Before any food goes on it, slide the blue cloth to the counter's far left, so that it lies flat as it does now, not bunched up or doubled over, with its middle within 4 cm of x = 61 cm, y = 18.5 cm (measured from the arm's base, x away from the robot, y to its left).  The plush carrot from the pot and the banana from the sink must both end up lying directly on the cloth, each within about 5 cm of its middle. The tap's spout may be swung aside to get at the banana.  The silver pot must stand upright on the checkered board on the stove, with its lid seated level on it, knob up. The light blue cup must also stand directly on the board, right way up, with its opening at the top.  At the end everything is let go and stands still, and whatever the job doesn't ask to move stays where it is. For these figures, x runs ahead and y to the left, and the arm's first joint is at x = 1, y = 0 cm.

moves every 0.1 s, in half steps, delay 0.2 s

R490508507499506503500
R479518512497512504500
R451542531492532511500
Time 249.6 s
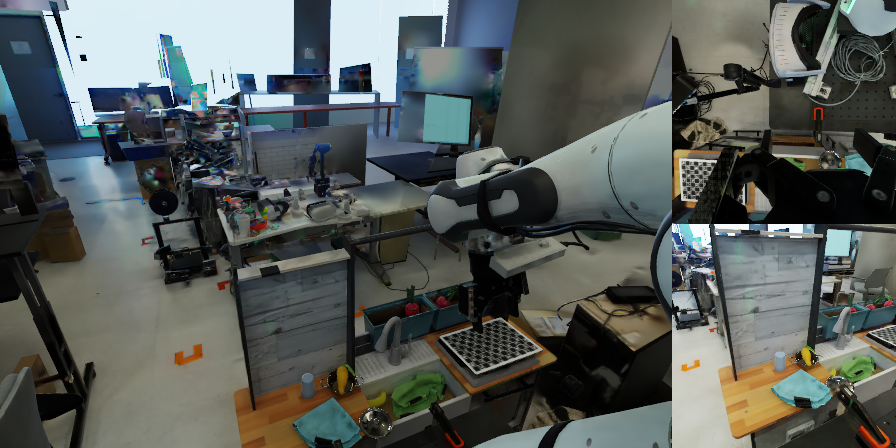C525 R579623387520596479409510460084e571525288

R424562549490548516500
R397584571485564523500
R380602586481574525500
R373612596478580527500
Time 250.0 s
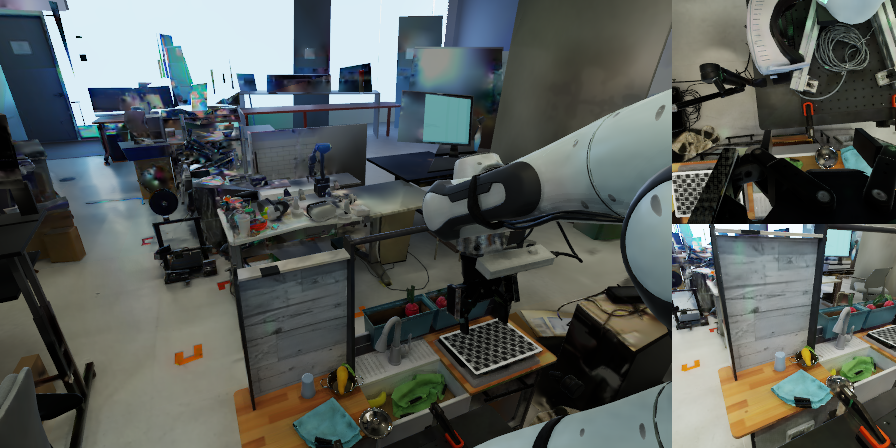C525 R570630391507596473403501477084e569524298

R373616599475584526500
R373616601475586526500
R374614602475586526500
R375612600477586525500
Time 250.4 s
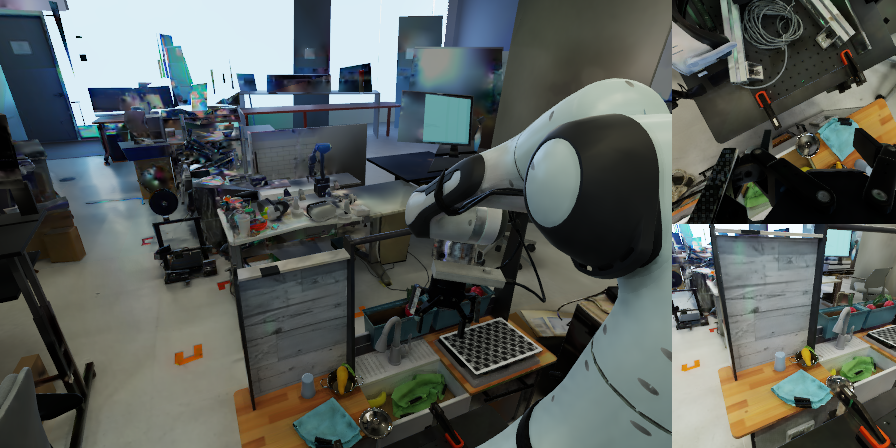C525 R550646402479592466403485518084e565525321

R375612600477584525500
R373612599477584525500
R370612598477584525500
R373614594477586525500
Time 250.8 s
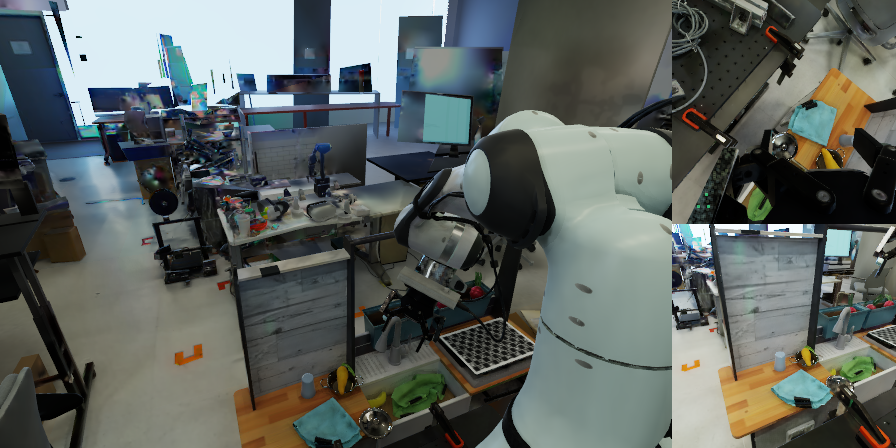C525 R531662416451582471423476559084e559532342

R378616592475586526500
R388620585476586528500
R399622579474588529500
R411622573474588529500
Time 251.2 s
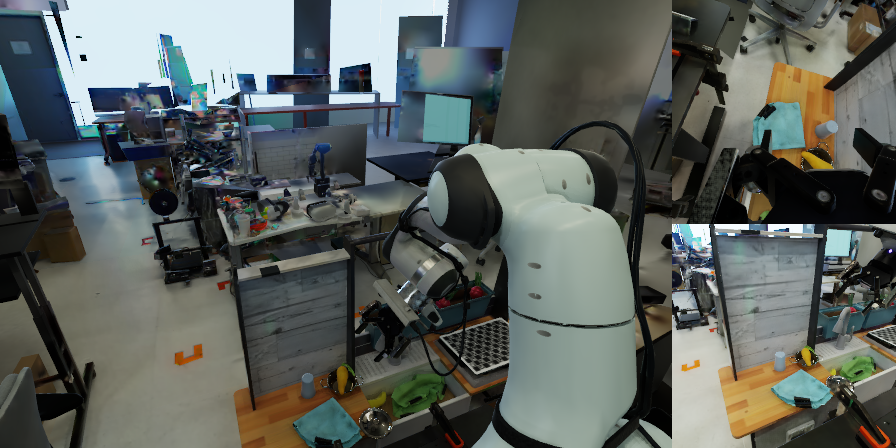C525 R509681429429570491465475590084e554544360

R422624568475588530500
R433624562477588529500
R440626559479586530500
R451618551482580527500
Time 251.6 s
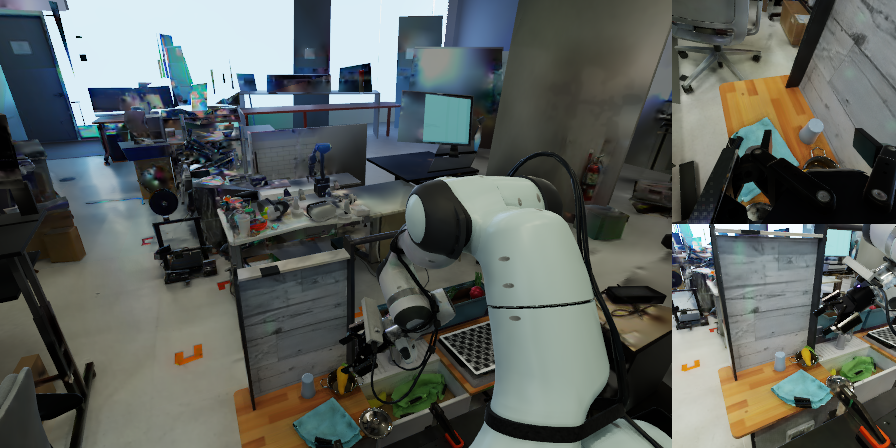C525 R497697437421560515506484599084e551555370

R460612546483574524500
R474586537488556517500
R484562530491542513500
R493532526496524506500
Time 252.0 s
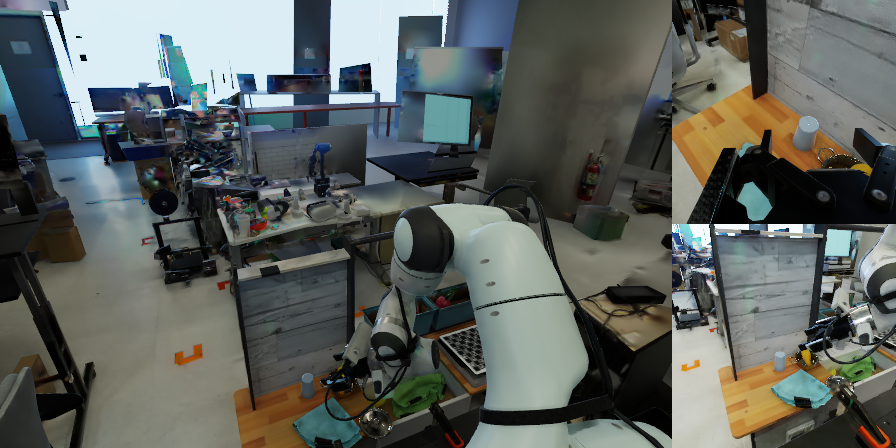C525 R489715442425552541546498589084e549569379

R500510522500514504500
R504498516501508502500
R505496511501506502500
R505498506
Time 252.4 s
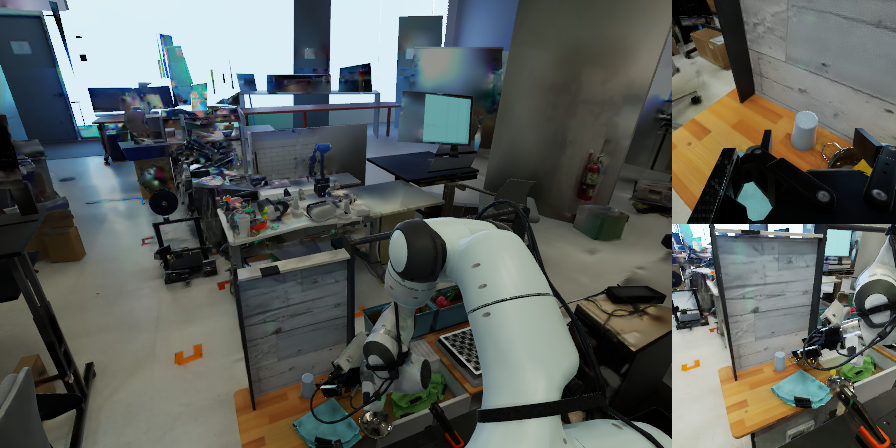C525 R488718444426551545552500586084e548574381

R504498503
hold
hold
R503502496
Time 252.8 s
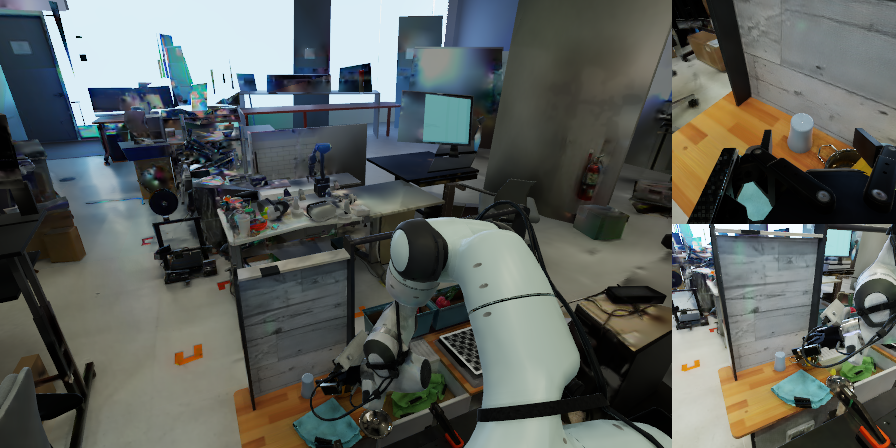C525 R488717446427550546554501584084e549574381

R502502495
R502502495
hold
hold
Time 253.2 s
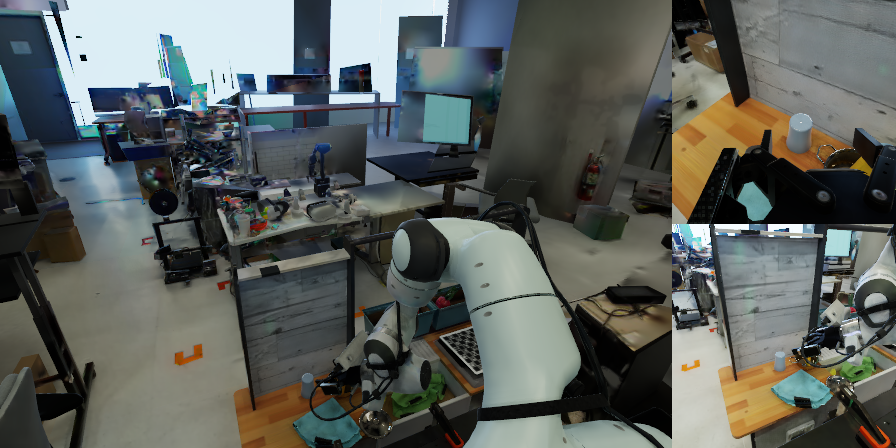C525 R488717445427550546554500584084e550575381

hold
hold
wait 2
R494508505500502500483
R487520509500504500483
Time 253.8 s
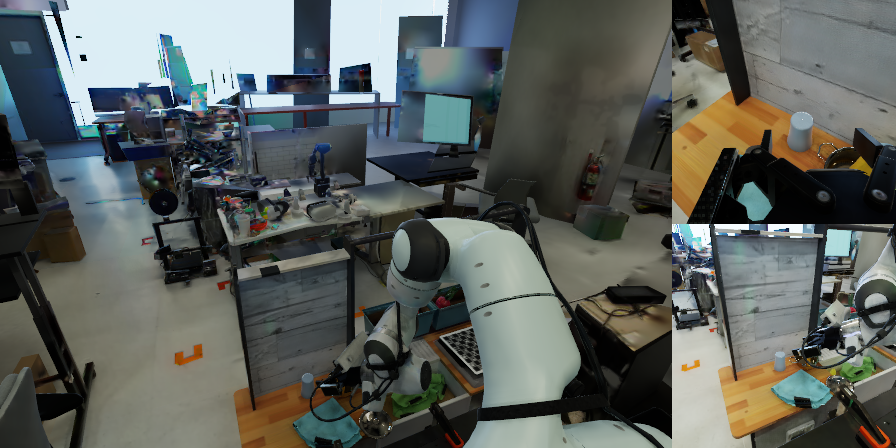C525 R488718445427550546554500584084e550575381

R469550518500506500487
R452580528500510500500
R440598536500508500500
R435606539499508498500
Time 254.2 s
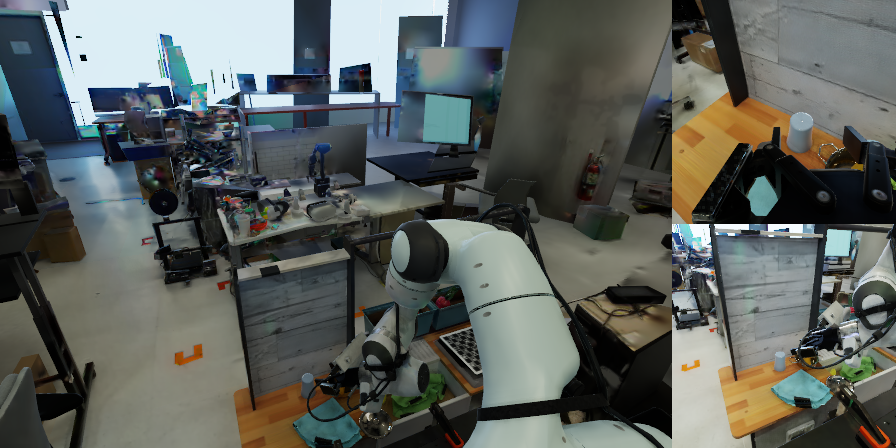C525 R485722447429550550558501582068e548580382

R439594539
R447578542
R456560542
R464548540
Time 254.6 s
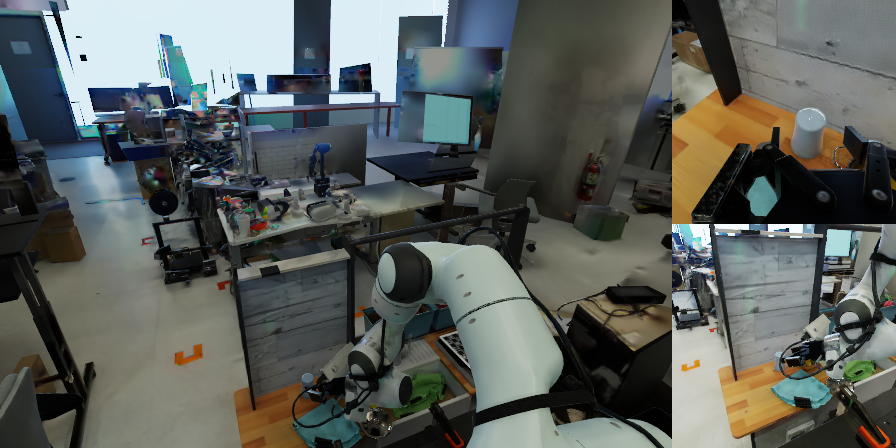C525 R477733450430550551560501580068e543591384

R475534530
R483524520
R488518512
R493514508
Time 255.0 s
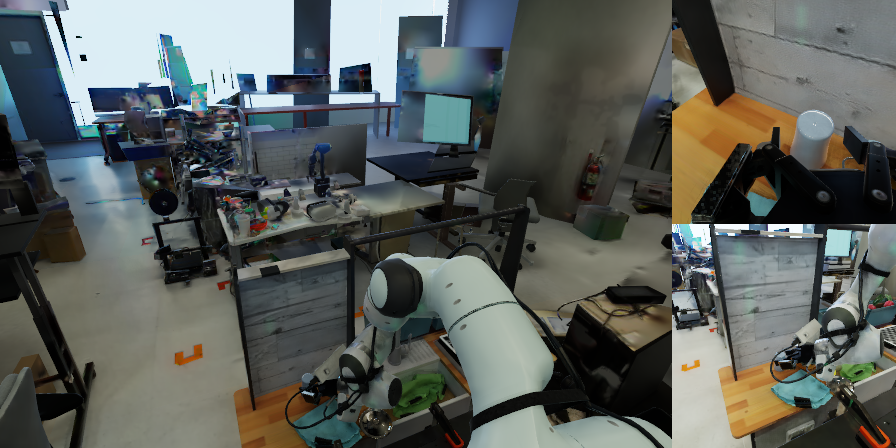C525 R475736453431550552560500580068e541596384

R492512506
R491512504
R493510504
R495508503
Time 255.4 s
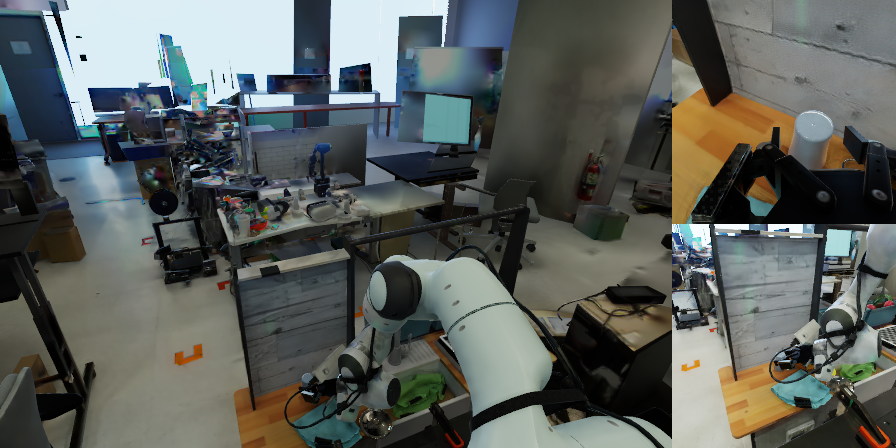C525 R474737454431550552560500580068e541598384

R499506503
hold
hold
hold
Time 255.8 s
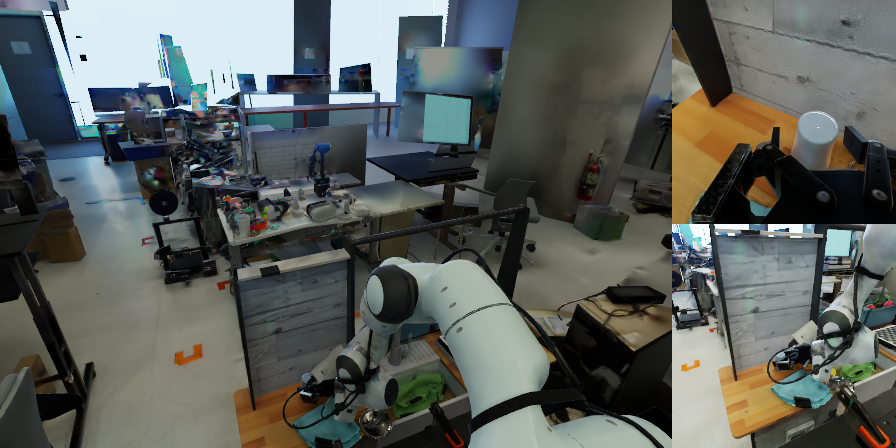C525 R473738455431551551560500580068e539599384

hold
hold
R501498497
R501498497
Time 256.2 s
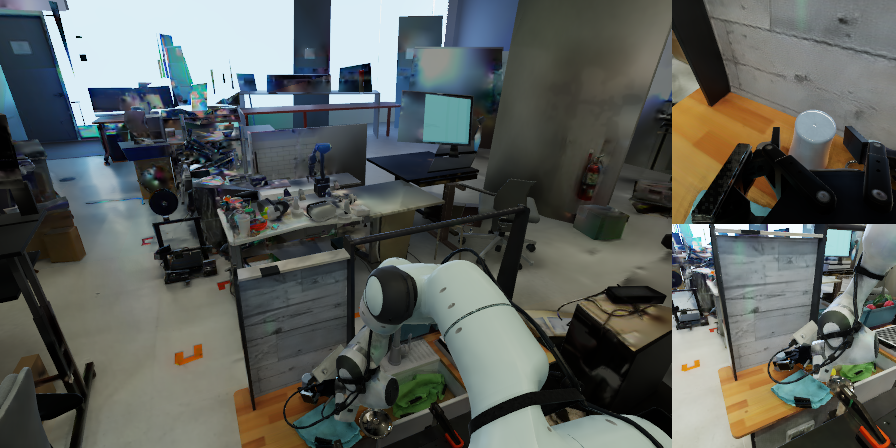C525 R474739455431551552560500580068e539599384

R501498497
R501498497
R501498497500498500460
R501498497500498500460
R501498497501498502460
R501498497501498502460
R500498496501498502460
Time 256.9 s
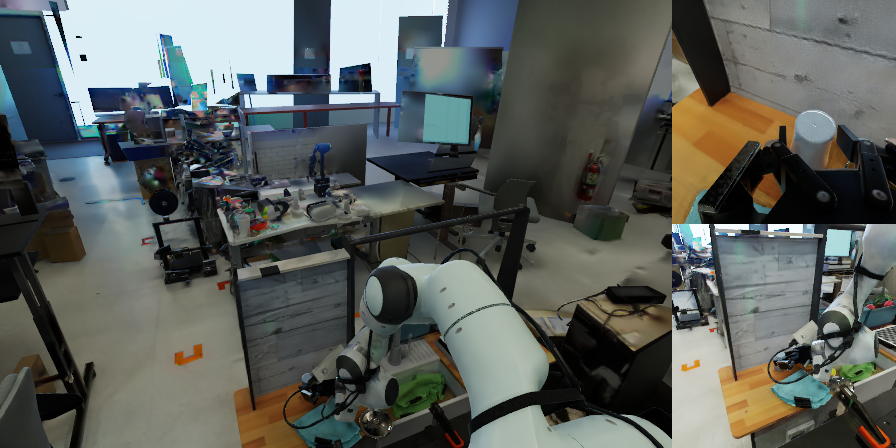C525 R474739455431551552560500580045e539599384

R498498496501498502460
R500498496501498502460
R501498497501500502460
hold
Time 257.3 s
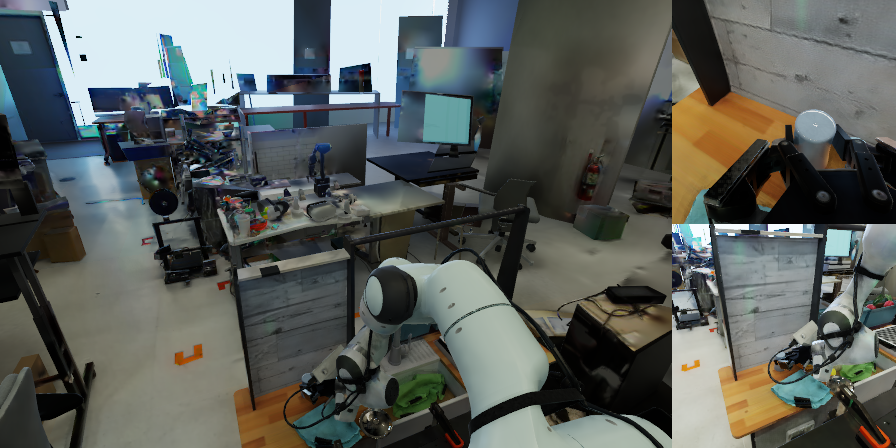C525 R473739455431551551560500580043e539599384

hold
hold
hold
R503486496498496496490
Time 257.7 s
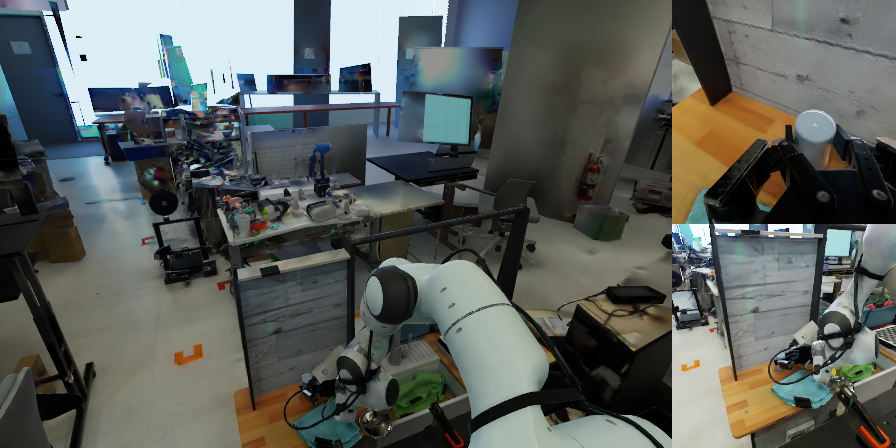C525 R473738454430550551560501580043e540599384

R504474494496490493490
R507452488493482486490
R511432486488476481490
R514432479485466470490
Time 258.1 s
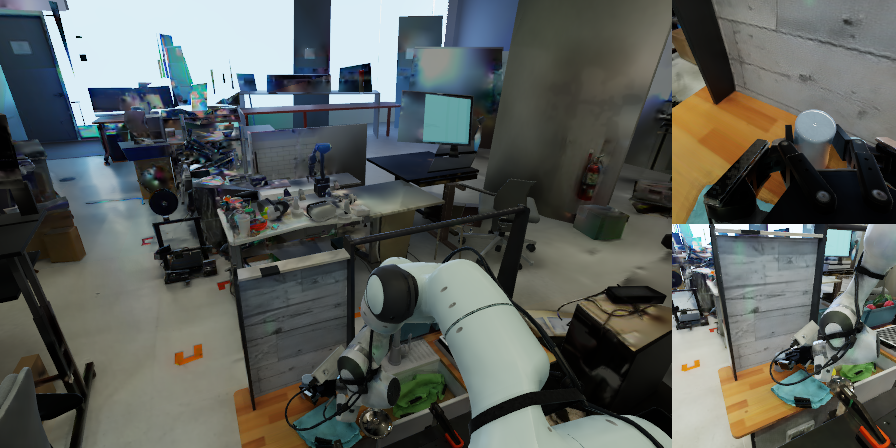C525 R474736453428552546554500584043e540595384

R517440471485460461490
R519460462484452450490
R518478451483446444490
R518492446486444436490
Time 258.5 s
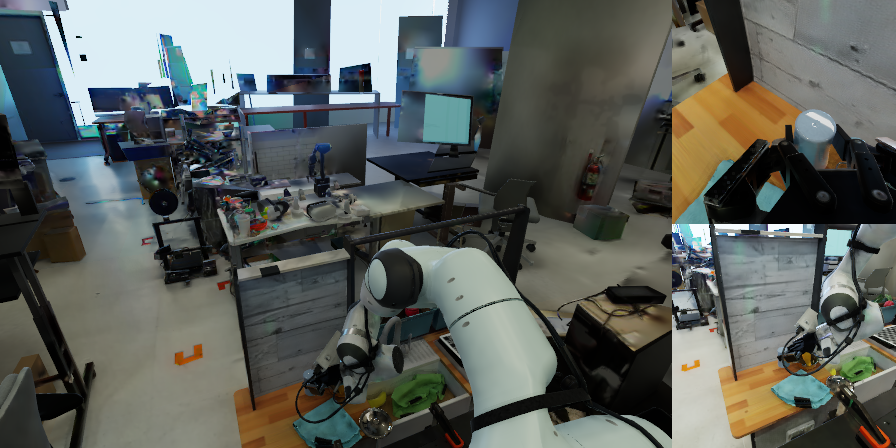C525 R477730448431568524533500594043e537587381

R520498446490446431490
R523498446497450426490
R523496448502454423490
R526492449507458420490
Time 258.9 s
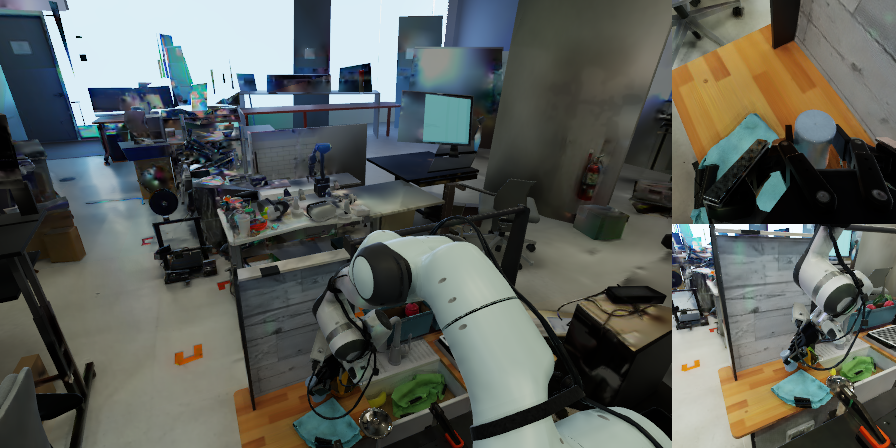C525 R481731439454589500502502600043e526581374

R525490452513462418490
R525490452517468418490
R522490449522472418490
R521496452523478420490
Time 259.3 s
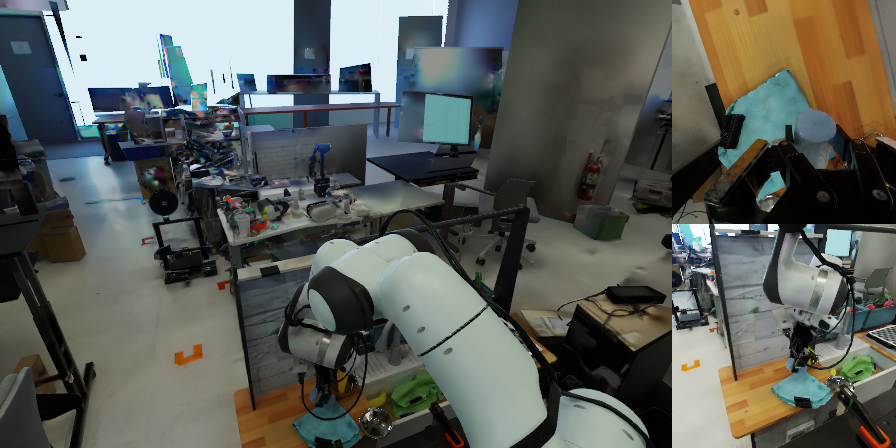C525 R486732431490599496485503599043e509580361

R519502457525480421490
R510520475524484432490
R500536491523486446490
R489556510518490464490
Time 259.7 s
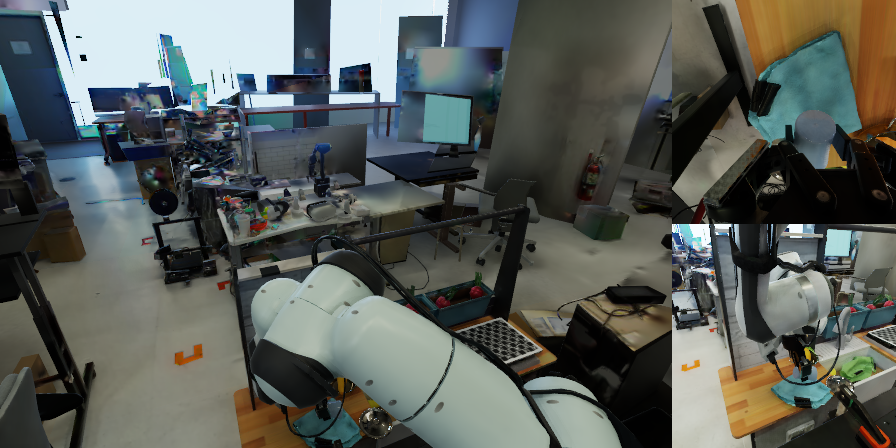C525 R493732419535594505477504597043e491587339

R480568523513490476490
R473562531510492488490
R466552530506492495490
R459532525504492500490
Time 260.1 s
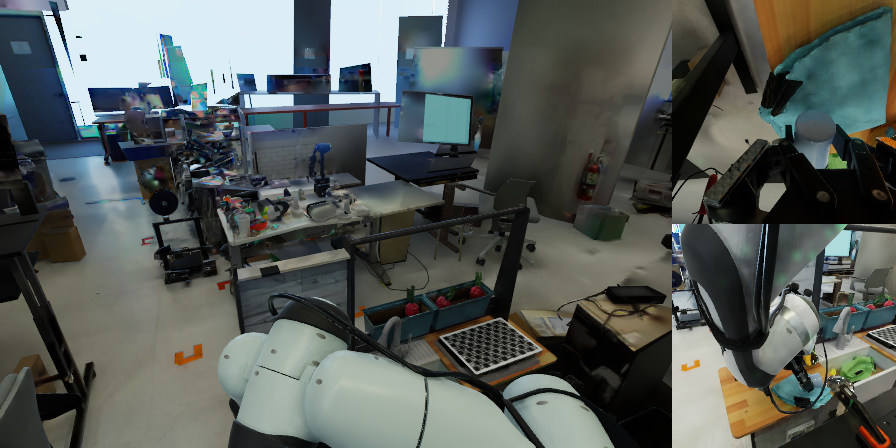C525 R496739418547588510476502597043e486596331

R453518519502492504490
R453508514500492504490
R454504511500494504490
R456504511500494504490
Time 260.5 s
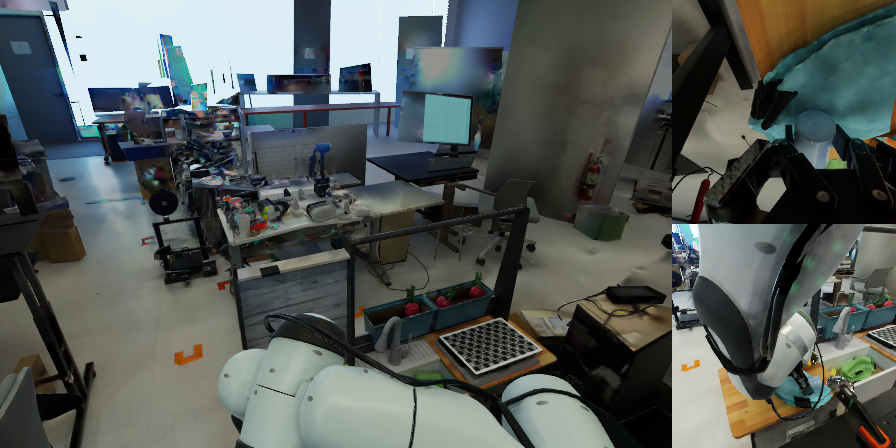C525 R497742420549586512476501597043e486602332

R456506511500494504490
R463506507500494504490
R476508505
R489508501
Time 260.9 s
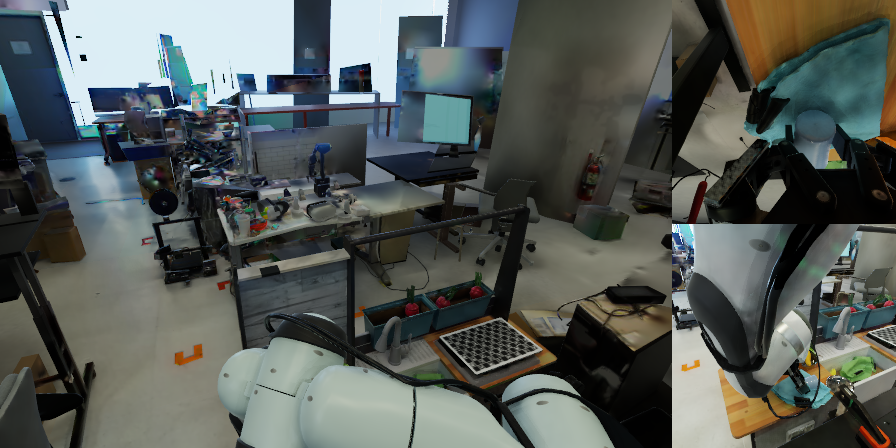C525 R492742421547587513474500597043e486602332

R497506499
R501504497
R501504497
R501504497
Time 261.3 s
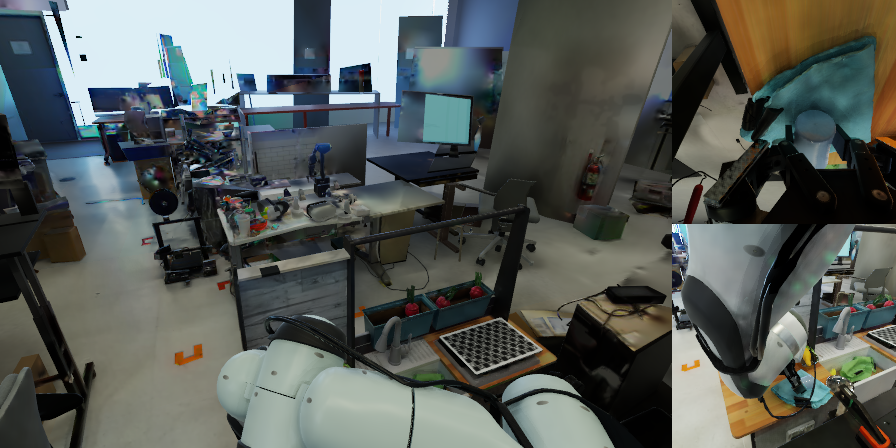C525 R491743422547587513473500596043e486603332

R501502497
R501502497
R501502497
R501502497
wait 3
R501502497500500500521
R501500497500500500521
R501500497500500500521
R498496501500500500514
R499490507501498506505
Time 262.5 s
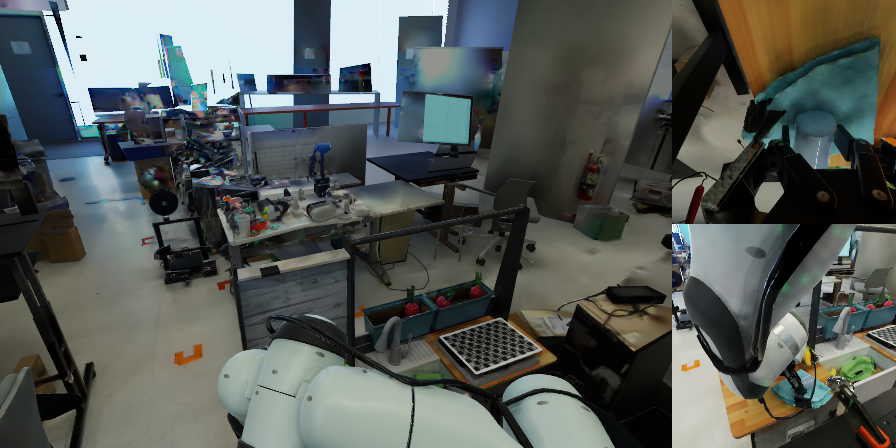C525 R491744420547588512474501597061e486603332

R500488509499498512500
R503486505494500528500
R504484500487502542500
R506478495480502563500
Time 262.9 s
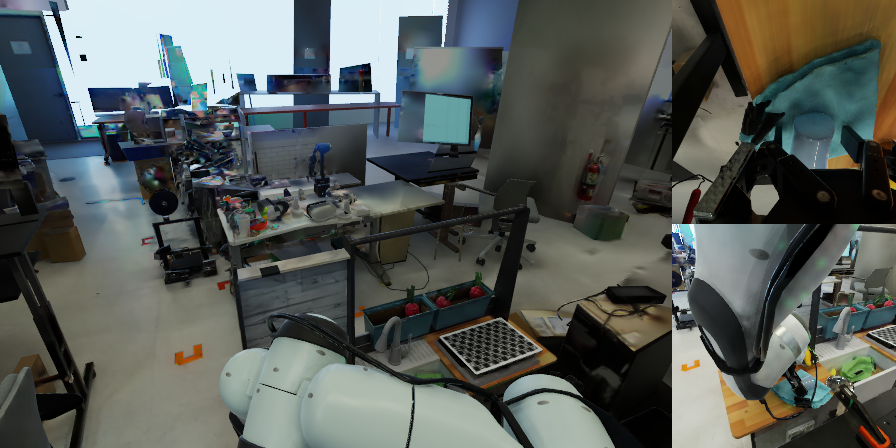C525 R491745422541590513472499596063e489600338

R508468494475502575500
R508460494472504583500
R507450496474504587500
R506456495476502581500
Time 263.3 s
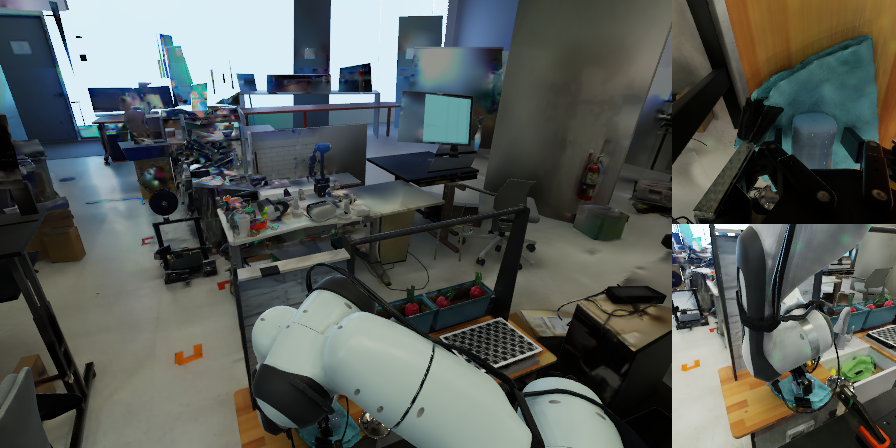C525 R492746422507600501472501596063e504590357

R504462494484502562500
R505478487484502562500
R499496476481500565500
R491510464476500574500
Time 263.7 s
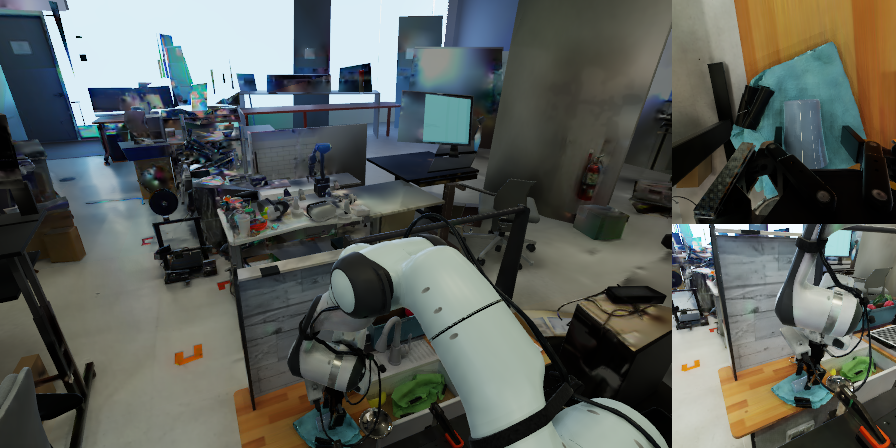C525 R493740425470595493473499596063e533582378

R496518469476500572500
R496524478478502569500
R491528482482504554500
R482528482486504538500
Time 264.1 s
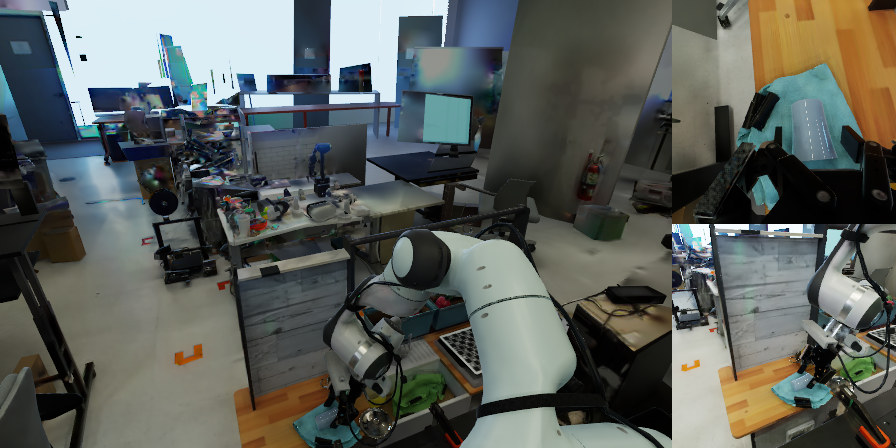C525 R494739423440578483472498596063e556586385

R475526481489504523500
R472522480490502512500
R476518478492502506500
R482516478491502504500
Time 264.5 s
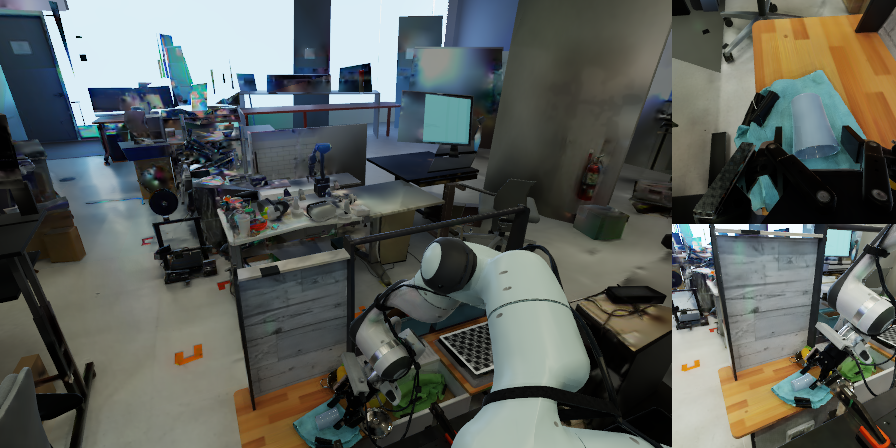C525 R494740424431570482472497596063e565592387

R490518476492502502500
R497520479494502501500
R502516486
R504510494
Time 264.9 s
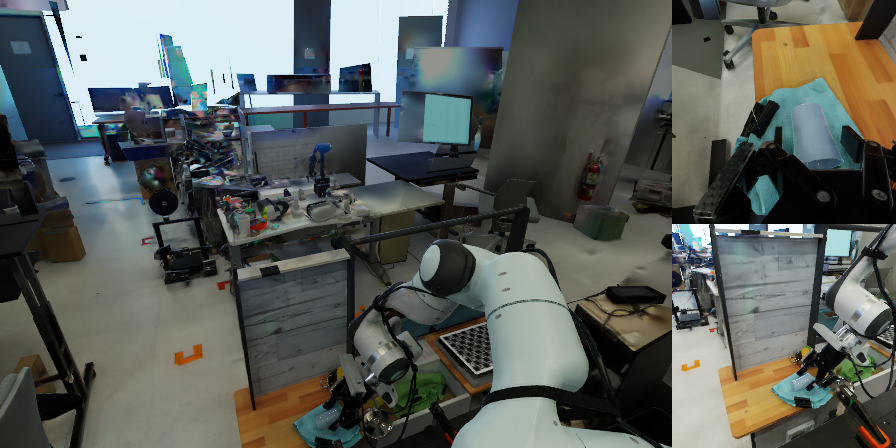C525 R491741422429568481473499596063e564593387

R503504501
R502498504
hold
hold
